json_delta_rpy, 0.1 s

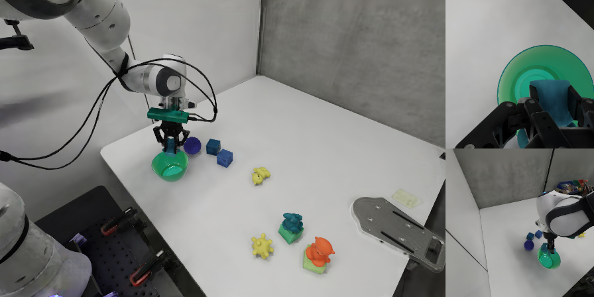R 454 206 149, -35 -16 -92, -63 77 11, 36. Camera 169 -393 737, 50 54 -68, 72 -70 -2

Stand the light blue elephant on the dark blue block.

{"arm": {"position": {"x": 15.1, "y": 4.7, "z": 7.3}, "rotation": {"roll": 5.8, "pitch": -1.1, "yaw": 2.9}, "grip": 0.00}}
